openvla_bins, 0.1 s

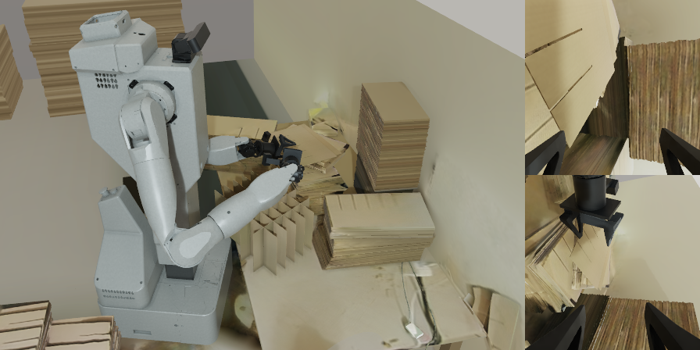R 106 -70 1869, 3 -30 95, 15 -94 -30, 46. L 121 -105 2142, 90 4 44, 32 -75 -57, 75. Camera 1420, 0 -83 -56

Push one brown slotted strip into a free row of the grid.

129 124 132 120 122 116 131 128 129 128 119 127 123 210
